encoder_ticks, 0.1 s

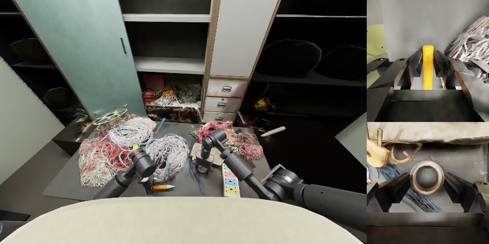R joints -58 100 58 -65 2 92 57, 507 -127 18, 15 -6 -99, -41 -91 -1, 59. L joints -97 -104 139 -97 3 112 -144, 385 177 26, -1 -1 -100, 100 8 -1, 21. Torso joints 185. Base. Camera 115 -1 800, 73 0 -68, 0 -100 0
1392,3186,2707,1314,2067,3093,2700,59,949,868,3633,940,2086,3324,411,21,185,0,0,2048

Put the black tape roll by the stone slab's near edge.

1391,3186,2708,1323,2066,3083,2700,78,930,895,3657,940,2046,3317,433,15,185,0,0,2048
